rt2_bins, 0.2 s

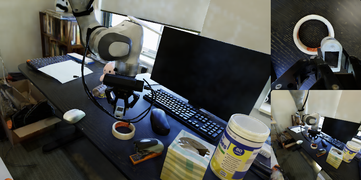R 522 -75 84, -3 0 -100, -56 83 1, 36. Camera 59 -482 483, 72 54 -43, 65 -75 15

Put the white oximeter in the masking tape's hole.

0 126 120 123 129 127 132 254
